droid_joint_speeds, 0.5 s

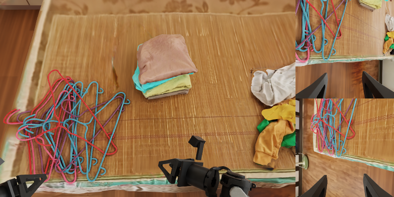R joints -27 -24 28 82 -102 -53 -30, 690 -73 246, 39 66 -64, 4 -71 -70, 50. L joints 20 47 -24 -82 106 53 -12, 663 309 243, 46 -62 -64, 4 -71 71, 49. Torso joints -446. Base. Head 0 65. Camera 609 9 914, 42 -4 -91, -4 -100 3

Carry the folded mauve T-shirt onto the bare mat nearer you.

[0.00, 0.00, 0.00, 0.00, 0.00, 0.00, 0.00, 0.45, 0.00, 0.00, 0.00, 0.00, 0.00, 0.00, 0.00, 0.45, 0.000, 0.045, -0.024, 0.003, 0.00, 0.00]
